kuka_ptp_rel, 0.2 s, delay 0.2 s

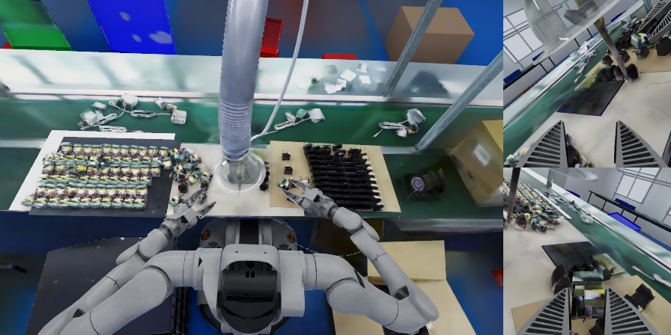R joints -124 -59 10 -120 22 3 22, 467 -167 84, 67 64 -37, 74 -56 37, 45. L joints 151 53 -21 -133 -7 -8 -5, 395 178 103, 78 -53 -32, -62 -60 -51, 65. Camera -191 9 1245, 54 -1 -84, 1 -100 2

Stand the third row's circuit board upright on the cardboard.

R: PTP_REL {A1 0.85, A2 0.67, A3 0.35, A4 -2.01, A5 3.33, A6 -5.77, A7 -2.31}
R: GRIP(39.1)
L: PTP_REL {A1 -0.31, A2 -0.81, A3 -2.43, A4 -0.17, A5 -5.43, A6 3.56, A7 -1.04}
L: GRIP(58.9)
